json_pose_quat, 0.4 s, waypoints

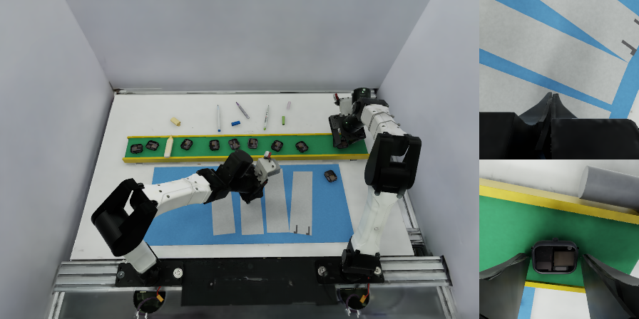R 456 -363 55, 33 5 -94, 16 -99 1, 52. L 233 -42 89, 20 -72 -66, -91 -39 14, 0. Camera -162 26 962, 52 0 -86, -1 -100 -1
{"right": {"position": [0.456, -0.363, 0.055], "rotation": [0.009, -0.982, -0.081, -0.169], "gripper": 0.052}, "left": {"position": [0.233, -0.042, 0.089], "rotation": [0.280, 0.775, -0.479, 0.304], "gripper": 0.000}}

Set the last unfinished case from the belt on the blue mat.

{"right": {"position": [0.455, -0.361, 0.043], "rotation": [0.014, -0.983, -0.085, -0.163], "gripper": 0.034}, "left": {"rotation": [0.279, 0.774, -0.479, 0.306]}}
